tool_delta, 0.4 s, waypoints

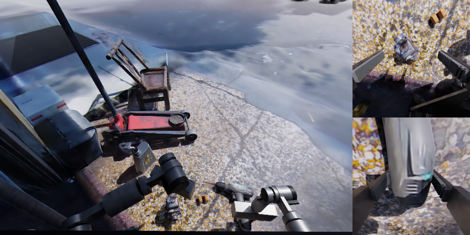R 308 917 226, 1 100 0, 99 -1 -11, 54. L -16 739 283, 6 100 7, 90 -2 -44, 86. Base. Camera 941, -1 70 71, 100 2 0

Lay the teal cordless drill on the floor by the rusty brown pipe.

R541504416513499503459 L510506481494512546500 B500500500
